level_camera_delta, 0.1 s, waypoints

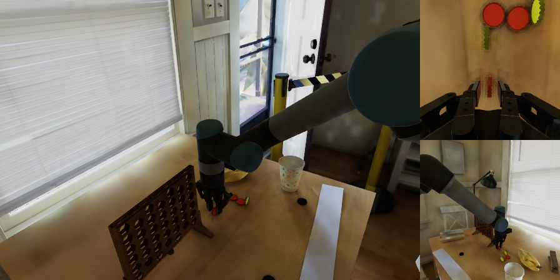R -21 600 650, 0 100 0, 80 0 -61, 26. Camera 633, -3 47 88, 100 6 0

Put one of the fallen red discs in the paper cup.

R500500500500499500474
